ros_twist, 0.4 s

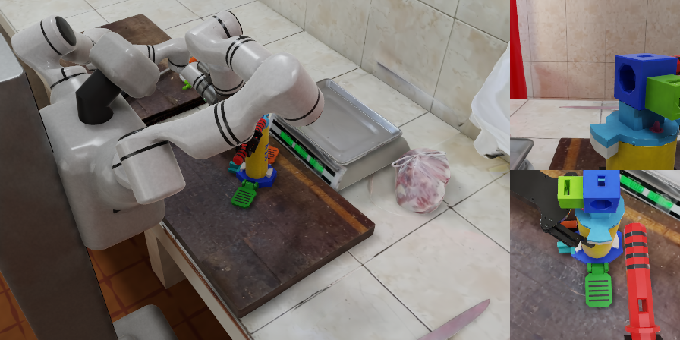R 258 -111 263, 22 12 -97, 53 -85 2, 20. L 367 0 167, 10 -96 -26, -100 -10 0, 58. Camera -221 -833 1010, 42 60 -68, 82 -58 0

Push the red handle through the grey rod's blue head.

right_twist: {linear: {x: -0.016, y: 0.037, z: 0.015}, angular: {x: 0.03, y: 0.00, z: -0.02}}
right_gripper: {position: 0.007}
left_twist: {linear: {x: 0.000, y: 0.000, z: 0.000}, angular: {x: 0.00, y: 0.00, z: 0.00}}
left_gripper: {position: 0.044}
